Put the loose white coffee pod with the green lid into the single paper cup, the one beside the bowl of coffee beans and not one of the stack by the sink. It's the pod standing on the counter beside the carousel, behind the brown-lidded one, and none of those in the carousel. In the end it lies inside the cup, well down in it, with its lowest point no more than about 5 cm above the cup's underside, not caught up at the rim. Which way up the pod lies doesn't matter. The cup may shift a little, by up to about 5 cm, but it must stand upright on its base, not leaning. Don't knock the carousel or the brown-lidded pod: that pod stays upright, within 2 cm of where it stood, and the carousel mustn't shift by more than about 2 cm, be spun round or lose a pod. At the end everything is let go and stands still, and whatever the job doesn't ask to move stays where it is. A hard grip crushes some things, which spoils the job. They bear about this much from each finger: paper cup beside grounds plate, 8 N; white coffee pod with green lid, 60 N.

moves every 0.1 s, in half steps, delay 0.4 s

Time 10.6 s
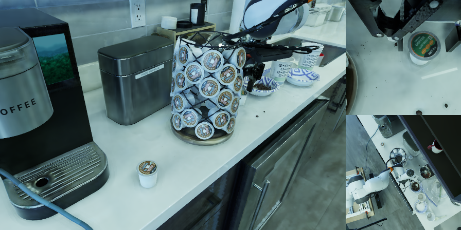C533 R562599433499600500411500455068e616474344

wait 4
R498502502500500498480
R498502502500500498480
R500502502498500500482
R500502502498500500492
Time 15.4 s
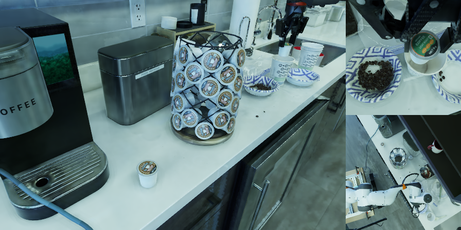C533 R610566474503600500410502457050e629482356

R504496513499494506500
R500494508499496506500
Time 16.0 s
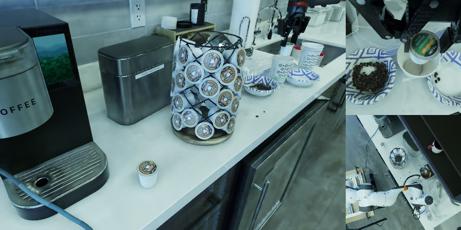C533 R612566476503600499410502457050e629484358

R499496504
hold
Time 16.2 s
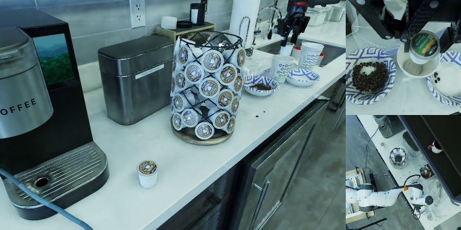C533 R612566476503600499410502457050e629484359

hold
R496502499
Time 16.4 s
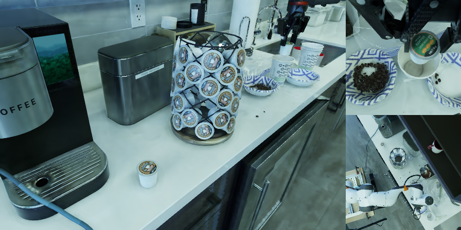C533 R612566477502600500410501456050e630484359

R496502499
hold
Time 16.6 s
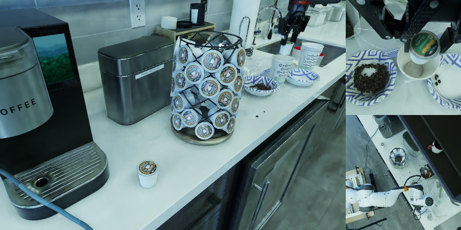C533 R612565477500600500411500455050e630484359

hold
hold
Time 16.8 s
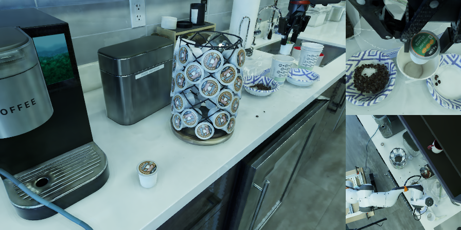C533 R612565477500600500411500455050e630484359

hold
hold
hold
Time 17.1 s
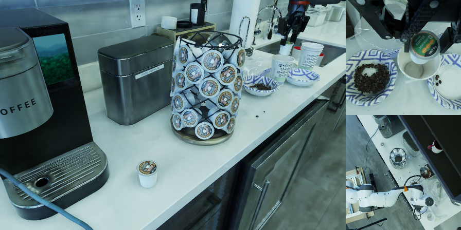C533 R612566477500600500411500455050e630485359

R502520500
R502542500
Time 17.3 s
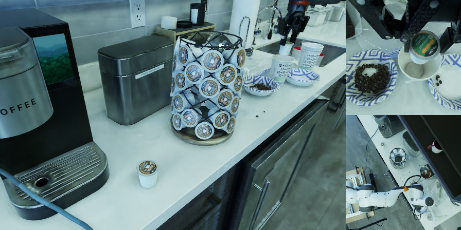C533 R612566477500600500411500455050e630485359

R500562500
R500572500
R500558502
R500550502
R500540502
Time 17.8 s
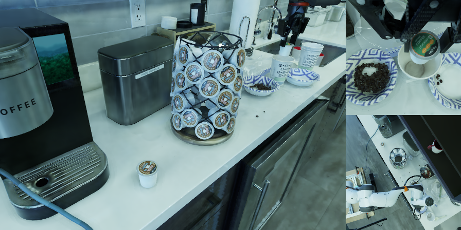C533 R612568477500600498411499455050e630485359

R500532500
R500530500
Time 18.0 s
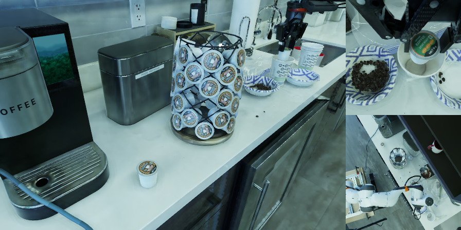C533 R612573477500600498411499455050e630487361

R500528500
R502526500
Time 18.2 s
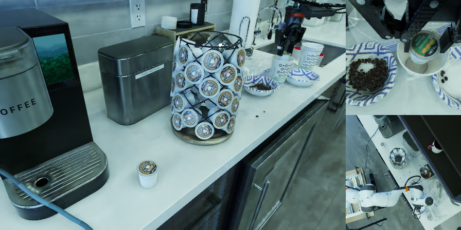C533 R612577477500600497411499455050e630488361

R502524500
R502524500
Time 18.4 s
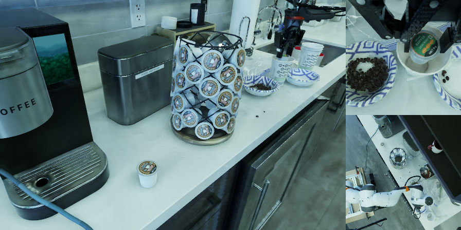C533 R612579477500600497411499455050e630488362

R500524500
R500522500
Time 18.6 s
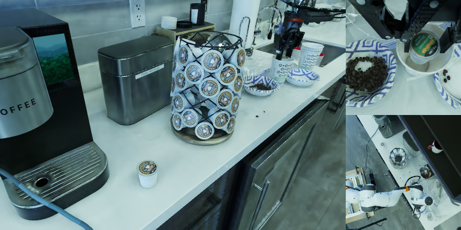C533 R612580477500600497411499455050e630488362

R500518500
R500512500
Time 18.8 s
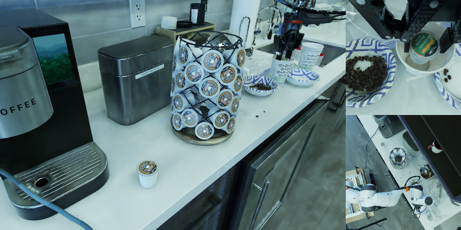C533 R612582477500600497411499455050e630489362

R500508500
R500506500
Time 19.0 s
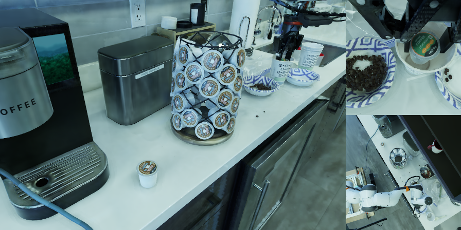C533 R612583477500600497411499455050e630489362

R500504498
R501500494
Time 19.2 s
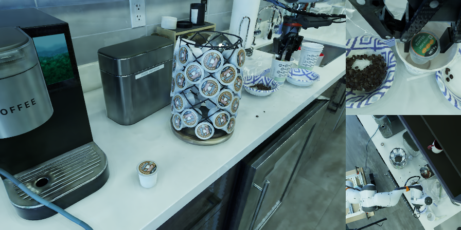C533 R612584477500600497411499455050e630489363

R503496495
R504492493
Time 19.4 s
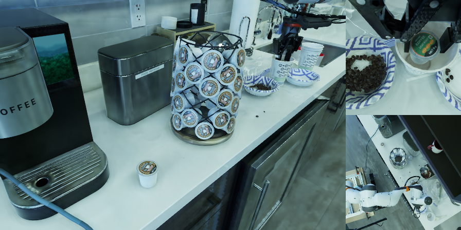C533 R612585477500600498411499455050e630489363

R503490495
R503492496
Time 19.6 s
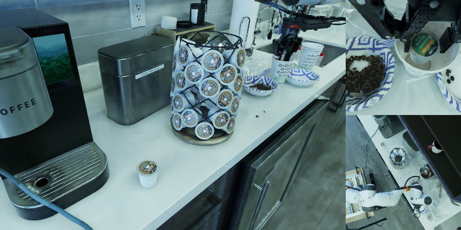C533 R612586478499600499411499455050e630489363

R502496498
hold
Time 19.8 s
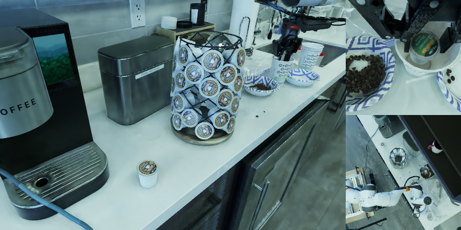C533 R612586478499600500411499455050e630489362

R502504500
R502504500
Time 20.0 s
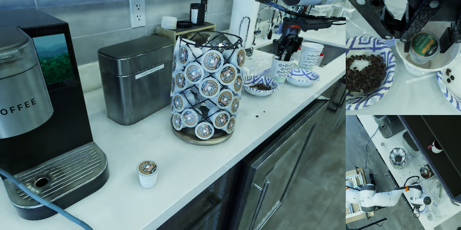C533 R612585477499600500411499455050e630488362

R502502502
hold
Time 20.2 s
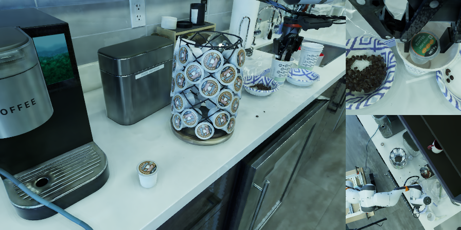C533 R612584477499600500411499455050e630488361

hold
R501502504500500498504
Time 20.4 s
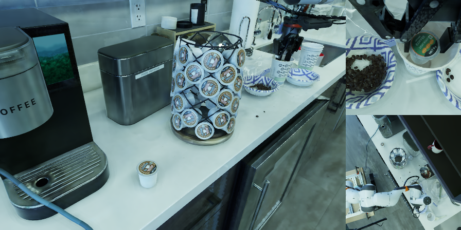C533 R612585477499600500411499455050e630488361

hold
hold
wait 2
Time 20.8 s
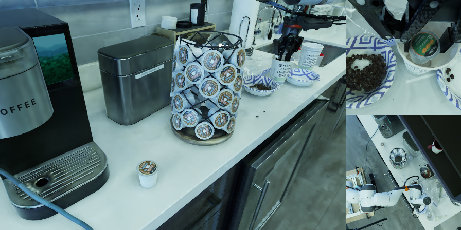C533 R612585477499600500411499455050e630488361

hold
hold
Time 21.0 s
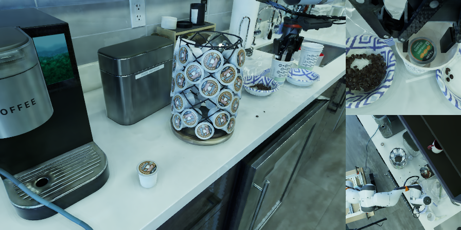C533 R612585477500600500411500455054e630488361

hold
hold
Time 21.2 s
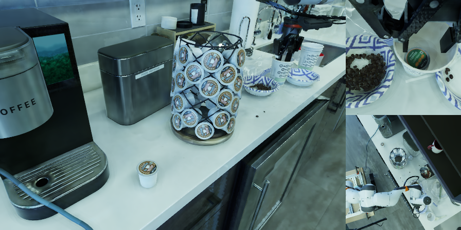C533 R612585477500600500411500454054e630488361

hold
R497488504
R497474504
R500452502
R500438498
R502448490
R503462484
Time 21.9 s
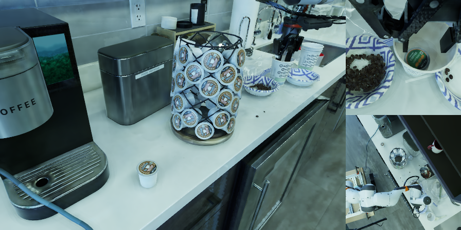C533 R612584477500600500411500455054e630488361

R504476482
R502486480
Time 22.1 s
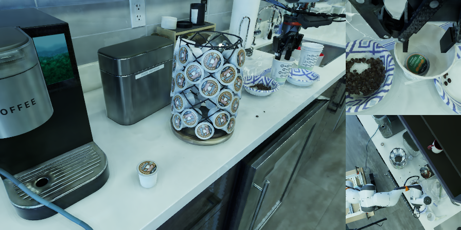C533 R612582479500600501411501455054e630488361

R502490480
R502490480
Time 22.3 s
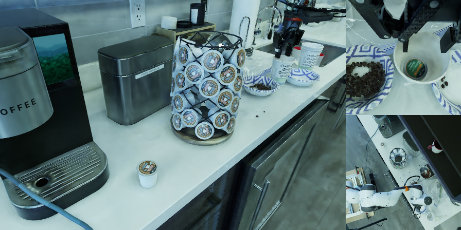C533 R611578479500600502411501455054e630487361

R503490484
R502490488
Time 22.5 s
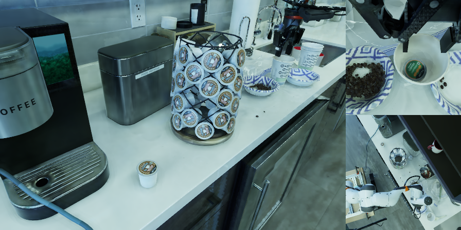C533 R611577479500600502411501455054e630487361

R502494492
R501498496
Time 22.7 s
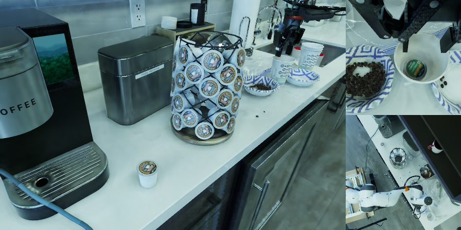C533 R612577479500600501411501455054e630487361

hold
R500504498
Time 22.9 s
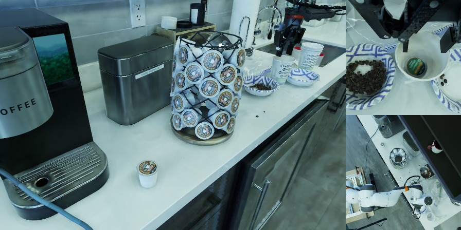C533 R612577478500600500411500455054e630487361

R500504498
R500504498
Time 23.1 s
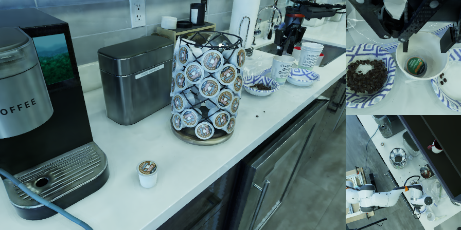C533 R612576477500600500411500455054e630486360

R500504498
hold
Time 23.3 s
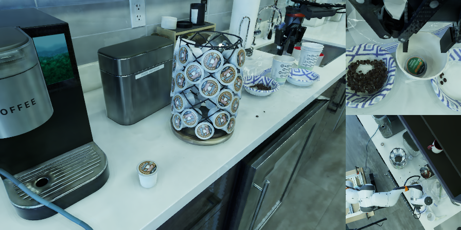C533 R612576477500600500411500455054e630486360

hold
hold
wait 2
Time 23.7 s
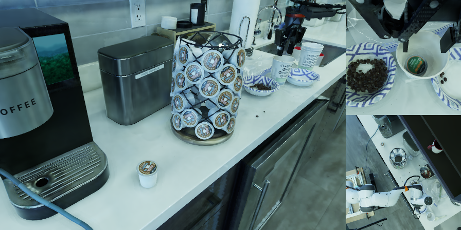C533 R612576477500600499411500455054e630486360

R500466502502500500534
R500434502502500500534
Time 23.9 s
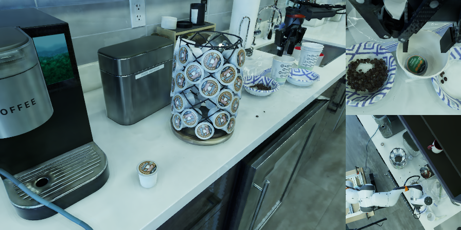C533 R612576477500600499411500455054e630486360

R500404502500500500532
R500386500498500500523
R500414502498500500514
